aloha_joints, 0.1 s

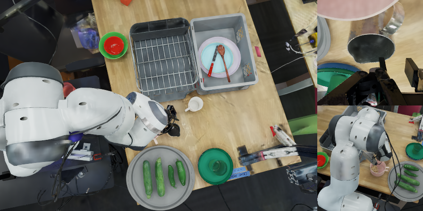R joints 7 23 -10 -132 -123 166 145, 539 -31 113, 51 -28 -81, 46 89 -2, 31. Camera 442 -86 1114, 3 15 -99, 98 -18 0
[0.121, 0.403, -0.182, -2.312, -2.138, 2.889, 2.528, 0.35]

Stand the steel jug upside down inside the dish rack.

[0.083, 0.455, -0.152, -2.275, -2.209, 2.896, 2.599, 0.36]
